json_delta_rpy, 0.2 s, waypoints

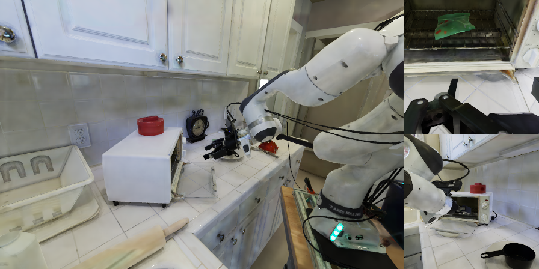R 535 -31 125, 87 22 -45, 26 -97 3, 88. Camera 333 632 447, 29 -90 -32, -94 -32 5

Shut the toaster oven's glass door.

{"arm": {"position": {"x": -7.7, "y": 5.5, "z": -4.3}, "rotation": {"roll": 1.7, "pitch": 0.0, "yaw": 1.5}}}
